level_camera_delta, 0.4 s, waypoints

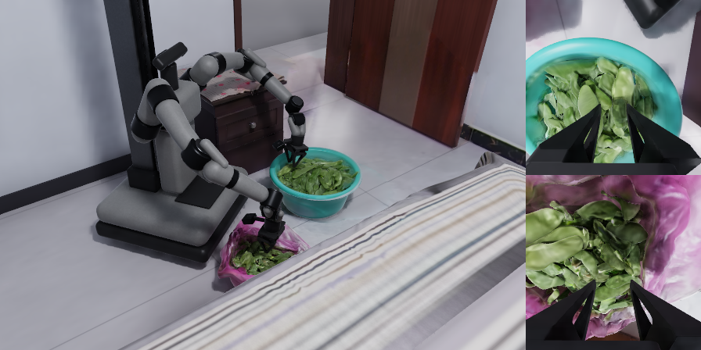R 24 1200 1301, -9 100 3, 41 1 91, 53. L 127 1135 1756, -15 98 -10, -50 1 87, 39. Camera 1346, 0 56 83, 100 0 0

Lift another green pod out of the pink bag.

R495504508516448497501 L486443496502499501502
